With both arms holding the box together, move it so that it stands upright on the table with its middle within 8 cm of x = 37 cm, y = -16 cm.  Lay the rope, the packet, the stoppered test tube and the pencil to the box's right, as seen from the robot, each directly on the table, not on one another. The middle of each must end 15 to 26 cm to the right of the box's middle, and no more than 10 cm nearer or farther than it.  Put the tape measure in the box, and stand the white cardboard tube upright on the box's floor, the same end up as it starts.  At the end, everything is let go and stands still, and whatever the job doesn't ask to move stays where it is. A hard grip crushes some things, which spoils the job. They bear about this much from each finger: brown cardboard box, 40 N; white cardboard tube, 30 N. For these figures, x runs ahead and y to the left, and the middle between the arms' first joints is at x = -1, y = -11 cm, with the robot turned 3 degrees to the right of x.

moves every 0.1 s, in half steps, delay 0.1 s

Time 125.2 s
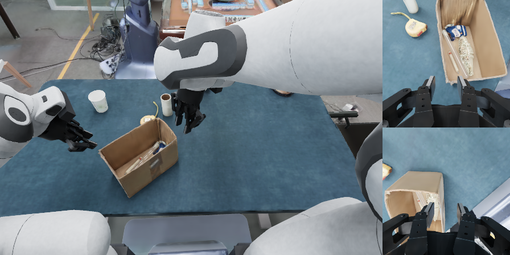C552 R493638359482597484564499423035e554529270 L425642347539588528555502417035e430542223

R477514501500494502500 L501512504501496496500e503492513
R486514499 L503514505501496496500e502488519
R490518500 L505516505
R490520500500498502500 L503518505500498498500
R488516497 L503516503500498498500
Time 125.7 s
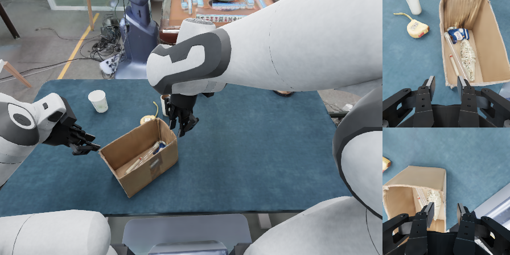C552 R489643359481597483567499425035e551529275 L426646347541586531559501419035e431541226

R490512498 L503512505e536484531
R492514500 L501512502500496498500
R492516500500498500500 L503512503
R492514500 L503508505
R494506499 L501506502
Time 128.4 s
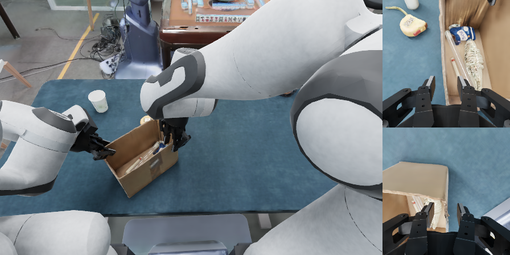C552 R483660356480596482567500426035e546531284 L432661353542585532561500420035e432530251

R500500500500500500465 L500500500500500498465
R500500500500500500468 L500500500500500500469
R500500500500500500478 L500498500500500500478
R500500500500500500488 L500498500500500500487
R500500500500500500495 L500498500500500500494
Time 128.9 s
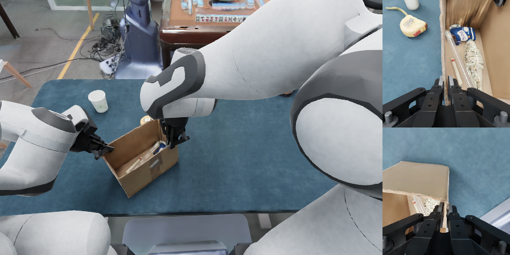C552 R483660356480596482567500426005e546531284 L432661353542585532561500420006e431531250

R506480499500502500495 L505478503500502500494
R513460499500504500495 L510458509500504500494
R533454500500514500495 L531454524500514500494
R550466498500522498495 L549470535500522500494e512496519
R560490498500524498495 L560494541498524500494e501486562
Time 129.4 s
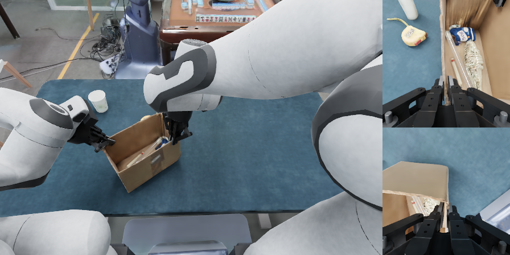C552 R487653356479596483562500421005e549529279 L436654356544585530555501416006e433532247

R557498502502524500495 L559502543498524500494
R541498502502518500495 L543502533500518500494
R541498502502518500495 L543500533500518498494
R543496502500520500495 L549500537500520498494
R543498502502520500495 L549502535498518500494
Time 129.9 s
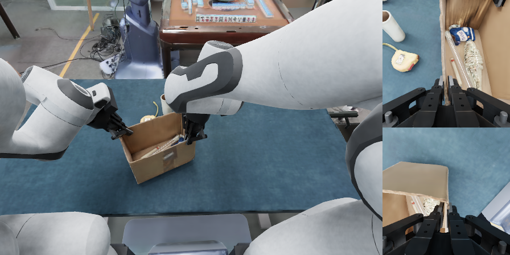C552 R499652355477596487546499411005e554529271 L450653366549585520538500407006e433529261

R543498502502520500495 L551502535498518500494
R539496499502522500495 L549500535500520500494
R539496501500520498495 L548500532500520500494
R540498504500518500495 L551502535500520500494
R538498503500520500495 L552502533500520500494
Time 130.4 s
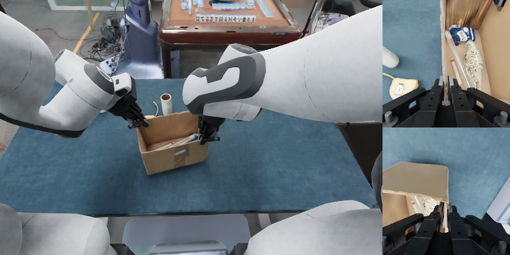C552 R510652356475596492529500404005e556529265 L463653375552585511521500402006e434529275

R539496501502520500495 L552502533498520500494
R538498503502518499495 L552502531498518500494
R530500503502516499495 L543504527498516500494
R528500503500516500495 L541504526500514500494
R518500500500510500495 L525502514500510500494
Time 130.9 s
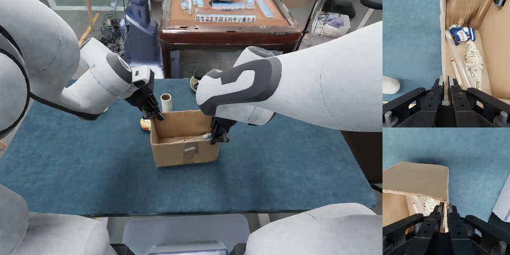C552 R519653356474597496512500401005e558529262 L476654383553585502504500400006e435531286

R512506501502506500495 L514510510500506500494
R508514502502504500495 L511516507500504500494
R512518503502506500495 L514522510500506500494
R507512504 L508514508
R503508503 L501510504
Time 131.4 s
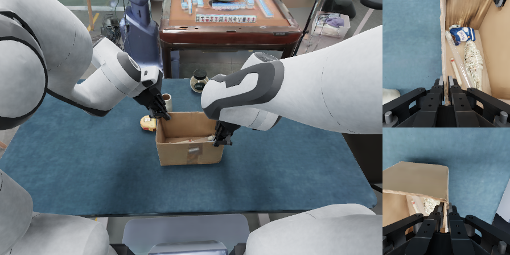C552 R522656356474596498507500400005e558529262 L481657385553585499499500400006e436532292

R502510500 L498512500
R502514500 L500518500
R501516502 L500518502
R501512502 L500516502
R500508502 L500510502
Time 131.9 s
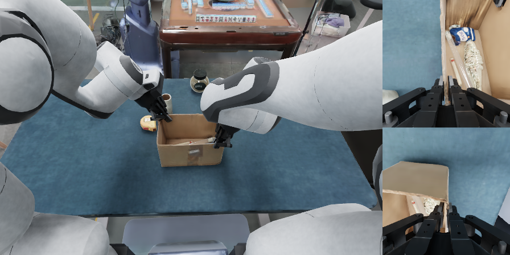C552 R522659356474596498507500400005e557529265 L481660385553585499498500400006e437533295

L500506502
hold
hold
hold
R500498500500500500540
R500498500500500500540
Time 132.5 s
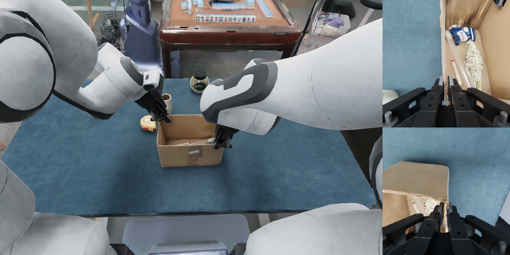C552 R522660356474596498507500400006e557529265 L481661386553585499498500400006e437533295

R505474503500498498537
R509452504500494498528
R502444511504484493520
R492458517507474489511
R478480521509468488500
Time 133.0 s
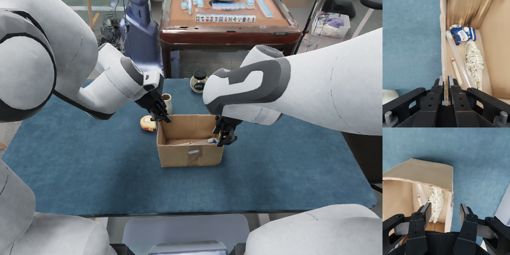C552 R523651358476597500516503401044e558529260 L481661386553585499498500400006e437533296

R476486523509466490500
R480486524509466488500
R479486526509466488500
R475486525509466488500
R477486525509468488500
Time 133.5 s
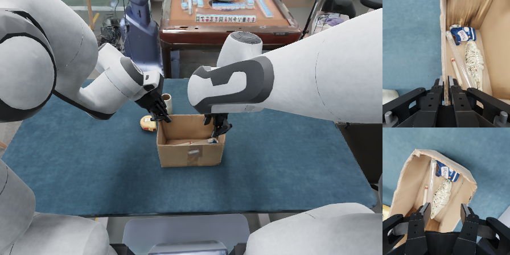C552 R516646365486599503547509412045e557529263 L481661386553585499498500400006e437533296

R478488523511468488500
R478488523511466488500
R477488525511466488500
R479486526509470488500
R486492515506482493500
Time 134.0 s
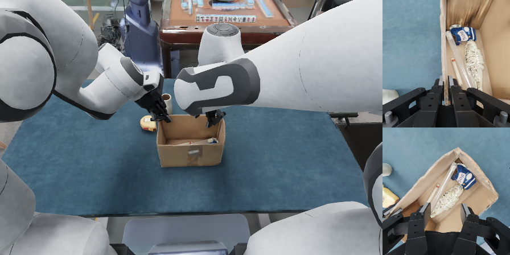C552 R510643371494599510573511433045e555529266 L481661386553585499498500400006e437533296

R489496510504484493500
R491496512504482493500
R486492515506484493500
R489494512505486495500
R497498505503492497500
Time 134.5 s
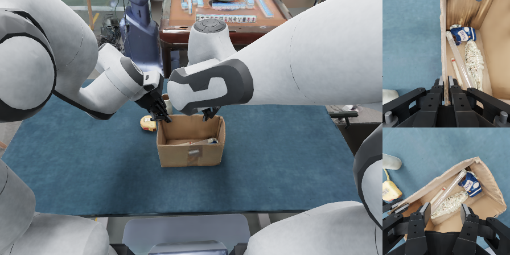C552 R507641375497599514583510446045e554529269 L481661386553585499498500400006e437533296

R497498505501494496500
R494498509503490495500
R491496510503488495500
R492498506503490497500
R499498504
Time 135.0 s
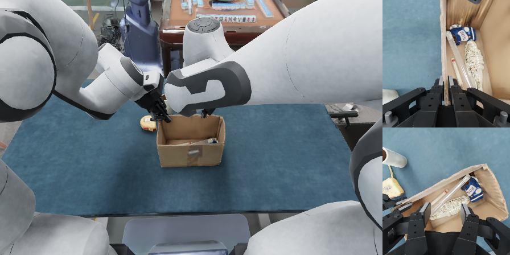C552 R505640376499599517589509455045e553529269 L481661386553585499498500400006e437533296

hold
hold
hold
R500528498498498500518
R499556496498494501518
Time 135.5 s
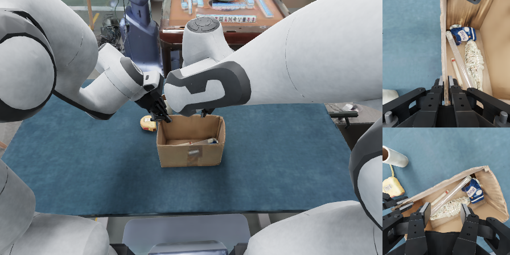C552 R505640376499599517589509455047e553529270 L481661386553585499498500400006e437533296

R497578497497492503515
R496576499497492503505
R494568499497492503500
R494568499500494502500
R498572500
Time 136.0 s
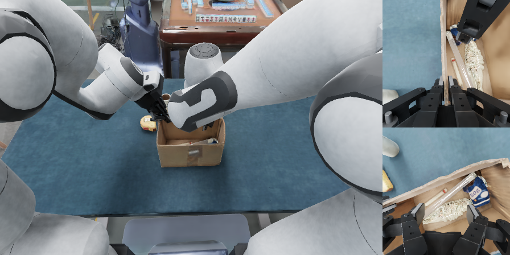C552 R504658376496599514592509461063e549530282 L481661386553585499498500400006e437533296

R500572502500498502500
R501572506
R500568508
R498560508
R499536506
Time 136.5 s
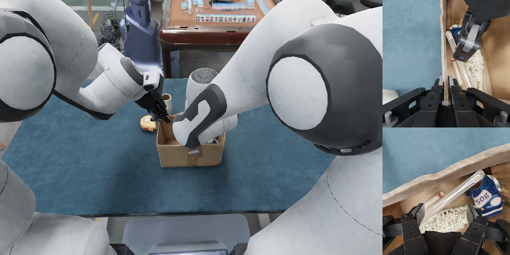C552 R504676376495599513592510463063e545534297 L481661386553585499498500400006e437533296

R499528504
R499526504
R497532503
R499528504
R499516504
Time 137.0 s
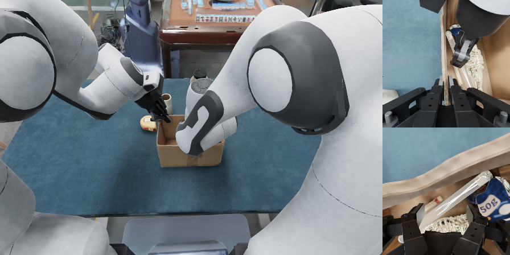C552 R504685377495599513592510463063e542538304 L481661386553585499498500400006e437533296

R498512501
R498512501
R498516500
R500516500
R498516501
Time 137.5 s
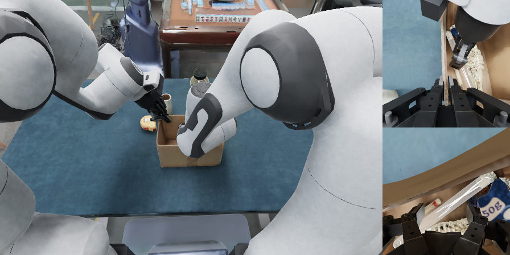C552 R504688377495599514592510463063e541540308 L481661386553585499498500400006e437533296

R498508501
hold
hold
hold
R500496498499508498460 L500502500
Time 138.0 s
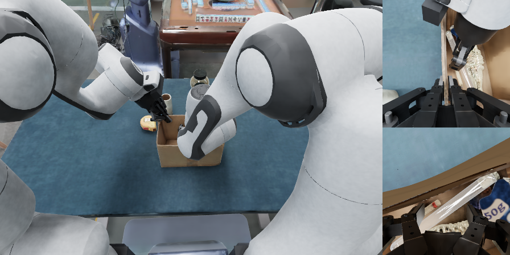C552 R504690377495599514592510463063e540541309 L481661386553585499498500400006e437533296

R501496494499514498460 L500506500
R500496490497520497460 L500508500
R501498486494524499460 L500512500
R501500488494520499460 L500512498
R499500494496514499468 L501512496
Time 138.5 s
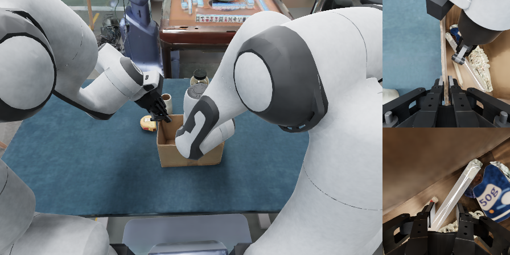C552 R505689375498599511585508448031e539539306 L481661386553585500499500400006e437533296

R500480492492508498471 L501512496
R501458488488502497472 L501512496
R501432486488504499472 L501512496
R502424484492510500490 L500512498
R500454490496506501475 L500512498
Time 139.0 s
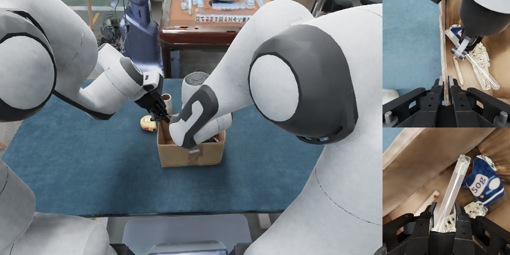C552 R505680373500600505580503440025e542536300 L481661386553584500499500400006e437533296

R498474489498514501476 L500510498
R500500500500500500476 L500500500500500500494
R500500500500500500477 L500500500
hold
R497500495
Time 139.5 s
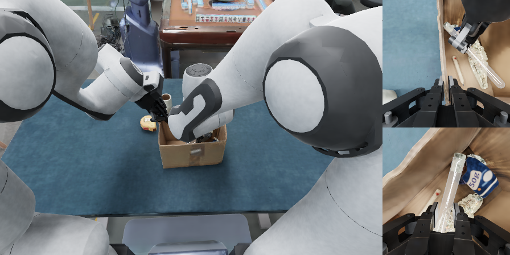C552 R505675373500600504576503435022e544534295 L481661385554584499499499400006e437533295

hold
hold
R499494496500508500490
R499486496500516502490
R501476496500524502490
R502470499500530502490
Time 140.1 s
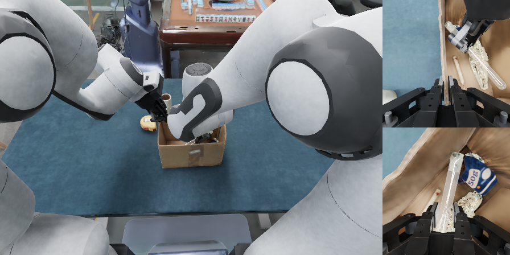C552 R505673372499600504570503428021e545533294 L481661385554584499499499400006e437533295

R502464499498532500490
R501458496498532500481
R502430499500524500482
R506408501502520500482
R514396503500514500482
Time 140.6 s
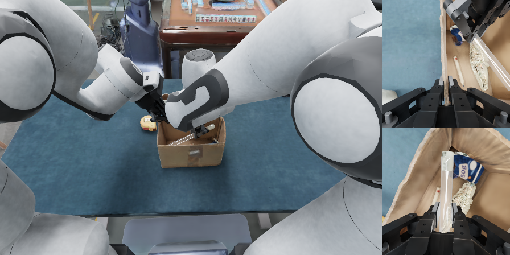C552 R505661372500600503550503413018e548531285 L481661385554584499499500400006e437533295

R520402503498510500490
R519424505498508500490
R517440504500506500490
R508472502
R503494503
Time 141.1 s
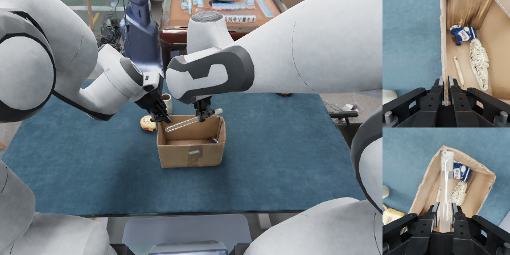C552 R508640372500600503544503410018e554529271 L481661385554584499499500400006e437533295

R503506503
R501502504
R501500504
R501500504
R503500505
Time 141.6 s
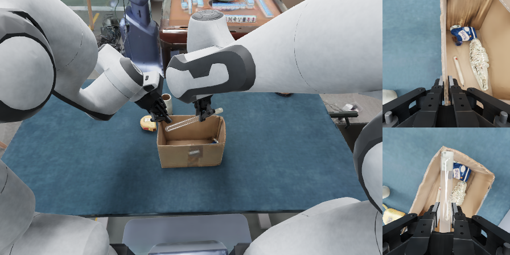C552 R509639372500600503543503410018e555529271 L481661385554584499499499400006e437533295

hold
hold
hold
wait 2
R524500510500506500490 L498498500500502500540
R549500518500510500490 L498496500500502500540
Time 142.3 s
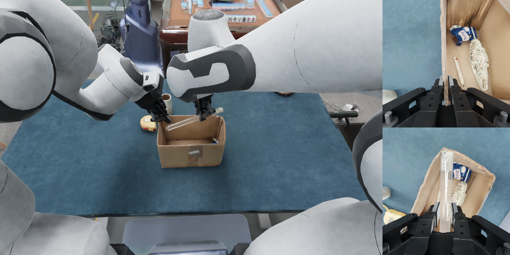C552 R509639372500600503542503409018e555529271 L481661385554584499499499400007e437533295

R570500525500512500490 L492486500500500500540
R568500525500512500490 L490478500500500500540
R563500521500512500490 L486472499500500500540
R564500524500512500490 L480464497500500500540
R566500526500512500490 L474456496500500500540
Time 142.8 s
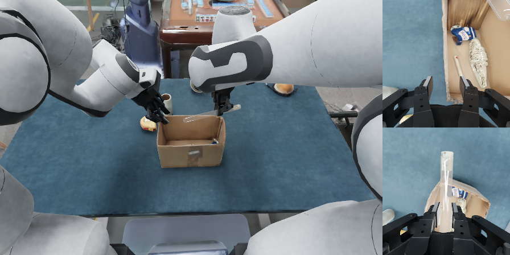C552 R526640379500600503532503405018e556529272 L478657386554584499499500400046e436532293

R564500526500512500490 L470450495500500500535
R564500526500512498490 L470450495498500500527
R564500524500512498490 L472454495498500500519
R564500526500512500490 L472452497500502500510
R564500526500512500490 L474454496
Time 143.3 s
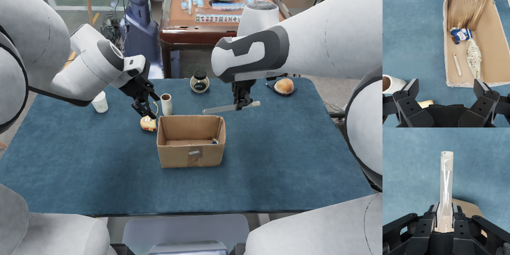C552 R545640386501600503519503402018e557529276 L470645386554584499499500400085e434530285

R566500526500512500490 L477458494
R564500526500512500490 L480462497
R558518522500510500490 L488478497
R554534521500510500490 L497490497
R547540520500510500490 L503500495
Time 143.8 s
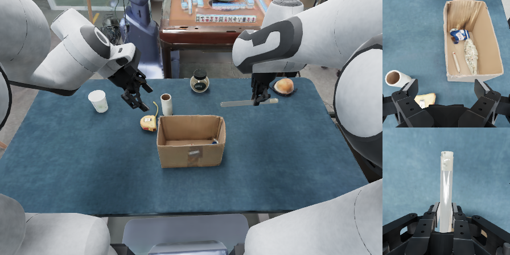C552 R560642391502600503509503400018e558529281 L466638386554584499498500400085e433529280

R526550512 L502498499
R505558503
R496572499
R500574502
R501568502
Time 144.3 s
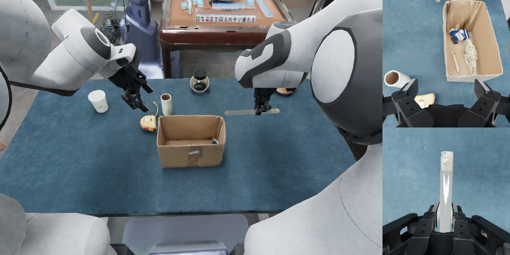C552 R565659394502600503506503400018e557532293 L466638386554584499498500400085e433529280

R500568500
R498568500
R498570500
R500566502
R500540500
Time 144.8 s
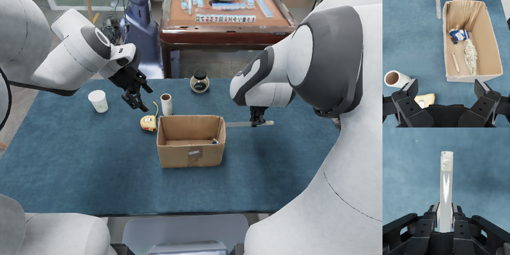C552 R565675393502600503506503400018e556536304 L466638386554584499498500400085e433529280

R500528502
R498524501
R500536500
R500534500
R500520502
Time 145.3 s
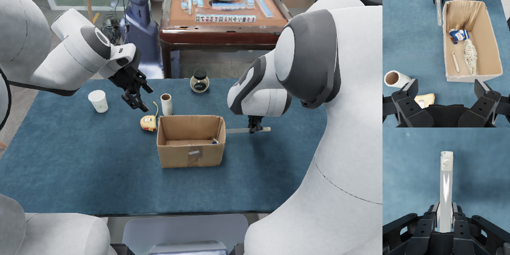C552 R565685393502600503506503400018e555540311 L466638386554584499498500400085e433529280

R500506502
R500508502
R500512500
R498516500
R500516500
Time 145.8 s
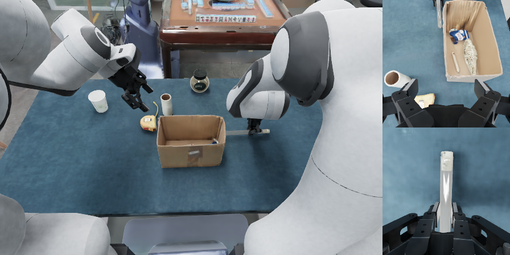C552 R565688393502600503506503400018e555542314 L466638386554584499498500400085e433529280

R500514502
R500508502
hold
hold
hold
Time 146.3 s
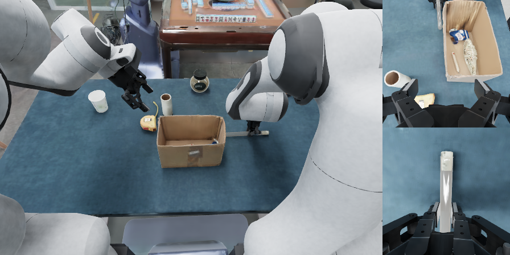C552 R565690393502600503506503400018e555543316 L466638386554584499498500400085e433529280

hold
R500498500500500500514
R500498500500500500514
R500476500500500500514
R500454500500500500507
R501424496
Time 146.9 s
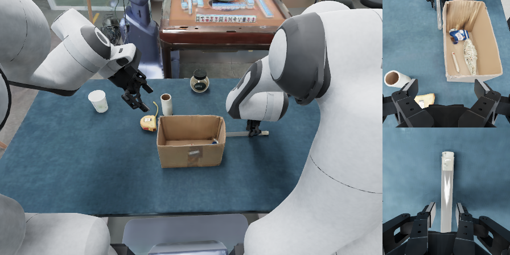C552 R564686394501600504506504400032e555541312 L466638386554584499498500400085e433529280

R501414494
R496406493
R494400492498498500500
R471406483499486498500
R450414476499476498500
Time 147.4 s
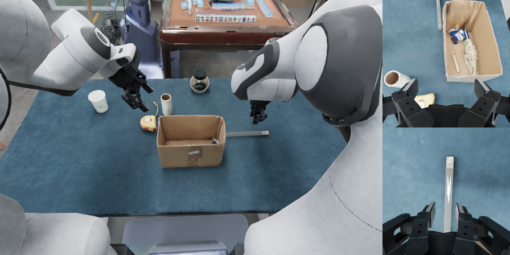C552 R563664393501600504509504400032e557534297 L466638386554584499498500400085e433529280

R435444470500474498500
R439464471500474500500
R459480476500478500500
R452482476499478498500
R443478474500474498500
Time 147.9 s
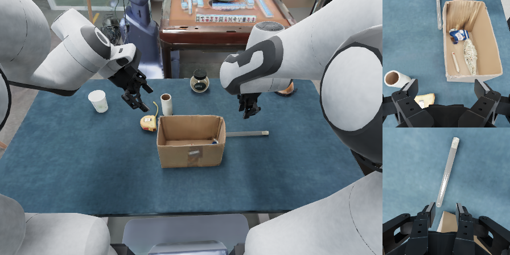C552 R549652387501600504532504405032e556530283 L466638386554584499498500400085e433529280

R450484476500480498500
R455482475500480500500
R453482474500476500500
R450482478500478500500
R446482475500478500500
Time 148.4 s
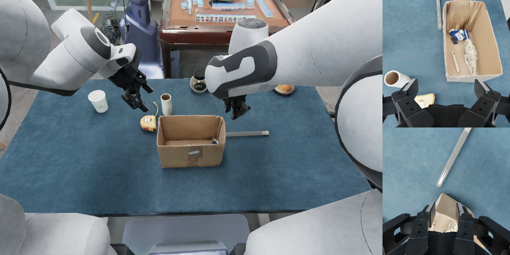C552 R535647382501600505552504415032e556529276 L466638386554584499498500400085e433529280

R450484476499476498500
R452484476500480500500
R449482473500478500500
R450480476500474500500
R452482476500480498500
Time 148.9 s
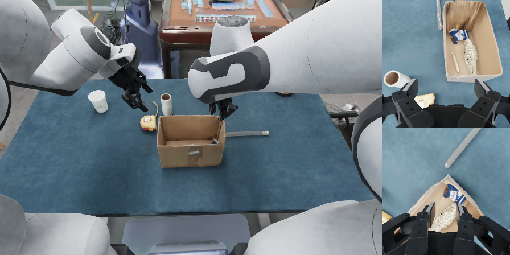C552 R522643376500600506569504428032e556529271 L466638386554584499498500400085e433529280

R454484478500482498500
R467488482500482500500
R467488484500484500500
R469486484498488500500
R482492489499492498500
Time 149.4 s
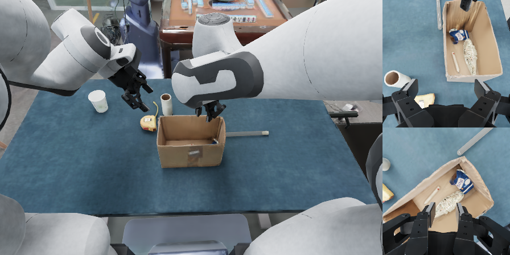C552 R511639371499600507580504441032e556529268 L466638386554584499498500400085e433529280

R487494493500494500500
R487496493500494500500
R485494492500494500500
R486494490500494500500
R489494493500494500500
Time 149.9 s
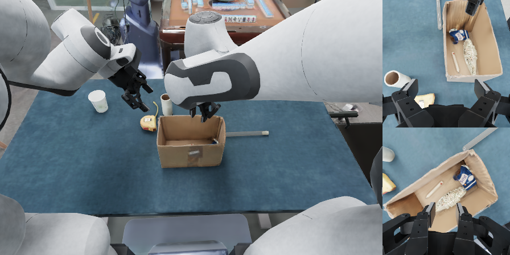C552 R506638370499600507584504446032e556529268 L466638386554584499498500400085e433529280

R489494493
R489496493498496500500
R493496494
hold
hold
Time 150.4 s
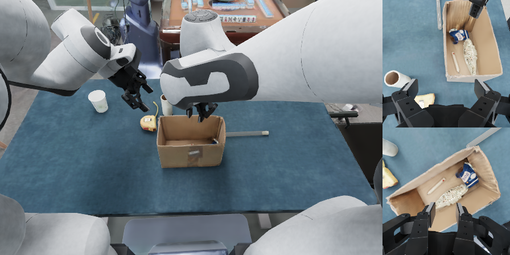C552 R504637369499600506586504449032e556529268 L466638386554584499498500400085e433529280

hold
R489522503502500500515
R475542510504502501515
R464562514506502501512
R461564515506502501500
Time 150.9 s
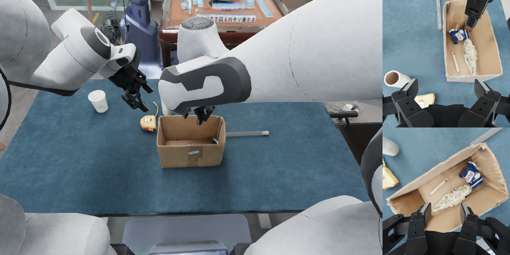C552 R501642370499600508586505449046e554529271 L466638386554584499498500400085e433529280

R468552515506502501500
R470556513504502501500
R470560513504502501500
R472560514506502501500
R481562510
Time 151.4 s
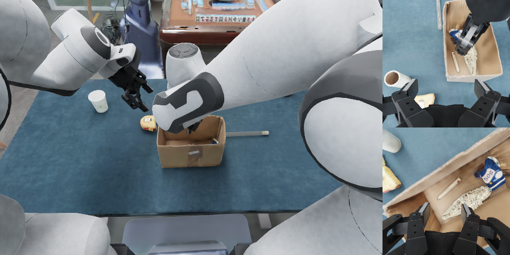C552 R493658373497599511585508447047e547531284 L466638386554584499498500400085e433529280

R490564506
R495566505
R498568508
R500562508
R499554506
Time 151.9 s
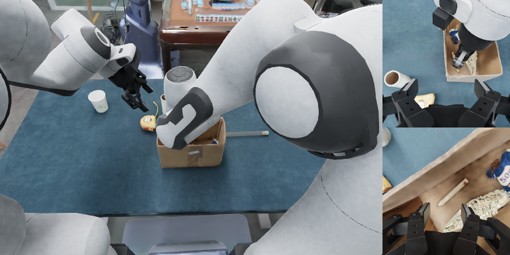C552 R491675374497599512584509447047e541535297 L466638386554584499498500400085e433529280

R497530503
R498522501
R500522502
R500530502
R499526504
